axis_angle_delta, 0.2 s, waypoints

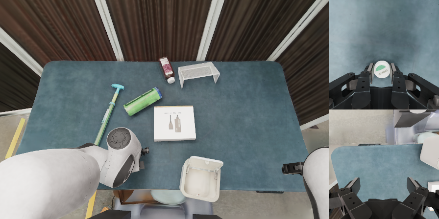R 276 -410 312, 1 0 -100, 0 100 0, 85. L 343 125 24, 0 0 -100, -19 98 0, 28. Camera 223 -17 863, 39 2 -92, 4 -100 -1

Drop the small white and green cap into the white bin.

right position: 0.2 -0.5 0.1; rotation: -0.85 0.52 -0.08 0.5; gripper: 8.5
left position: -0.1 0.0 0.0; rotation: 0.81 -0.58 0.04 0.3; gripper: 0.0
